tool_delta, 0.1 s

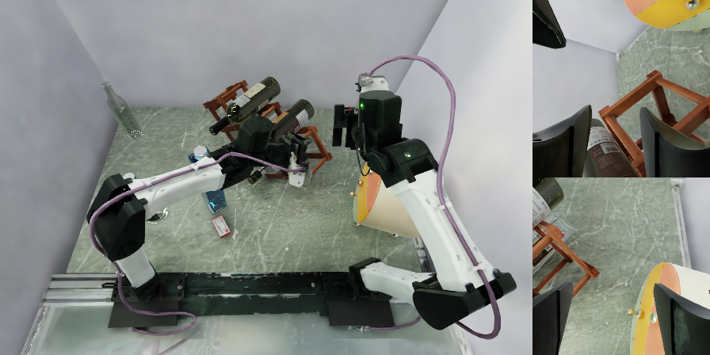R 248 510 457, 12 45 88, 99 -15 -6, 73. L 138 575 444, 95 21 21, -8 85 -52, 44. Camera 854, 3 85 52, 100 -4 0

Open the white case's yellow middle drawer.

R488516498497488510501 L507514528497498499499
